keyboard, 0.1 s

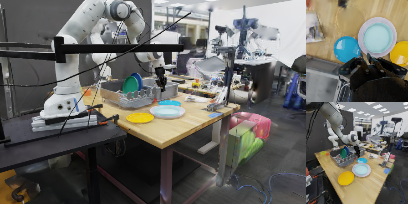R 74 339 1478, 17 98 -12, -50 -2 -86, 23. Camera 476, 0 28 96, 100 0 0

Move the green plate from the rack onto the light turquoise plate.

> a19 r12 w6 i1 e1 l4 z2
